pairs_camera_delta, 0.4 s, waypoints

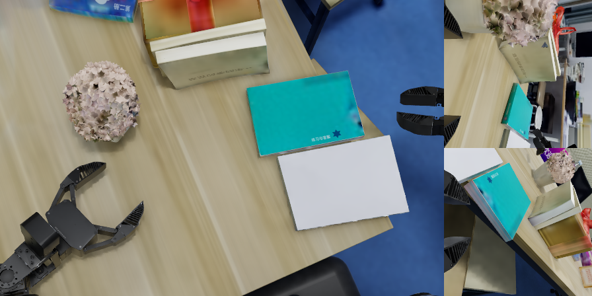R 330 -71 907, -91 -12 40, 33 -78 53, 40. L -160 56 851, 67 -61 43, 71 69 -13, 88. Camera 901, 0 -20 -98

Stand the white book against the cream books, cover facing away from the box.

R: position x=+22 y=+39 z=-9 rotation rx=+33.6 ry=+5.9 rz=-2.8 grip=+1 | L: position x=-68 y=-31 z=+5 rotation rx=+1.3 ry=-0.5 rz=-9.6 grip=+5
